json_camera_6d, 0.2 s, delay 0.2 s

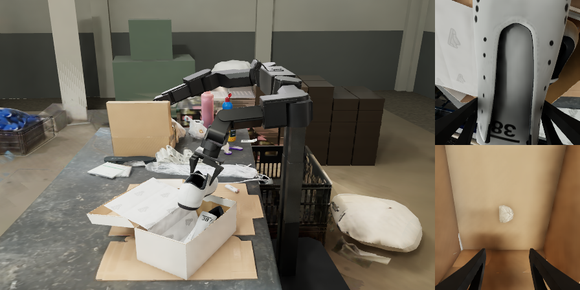R -345 -80 2236, -7 94 34, 0 -34 94, 49. L -57 119 1367, -35 92 16, 92 37 -16, 71. Camera 811, 0 -94 -34
{"right": {"position": [-0.345, -0.080, 2.236], "rotation": [-0.998, -0.065, -0.022, 0.001, -0.343, 0.939], "gripper": 0.049}, "left": {"position": [-0.057, 0.119, 1.367], "rotation": [0.204, -0.087, 0.975, 0.915, 0.370, -0.158], "gripper": 0.071}}

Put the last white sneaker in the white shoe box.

{"right": {"position": [-0.313, -0.126, 2.246], "rotation": [-0.993, -0.005, -0.116, -0.107, -0.349, 0.931], "gripper": 0.050}, "left": {"position": [-0.104, 0.143, 1.321], "rotation": [0.286, -0.119, 0.951, 0.911, 0.341, -0.231], "gripper": 0.030}}
